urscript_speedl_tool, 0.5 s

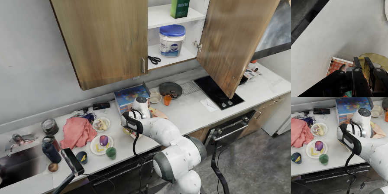R -102 1074 731, -23 97 0, -89 -21 39, 11. Camera 1251, 0 70 71, 100 0 0

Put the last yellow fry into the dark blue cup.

speedl(in_tool([0.108, 0.092, 0.036, -0.02, 0.13, 0.12]), a=5)
rq_move(255)
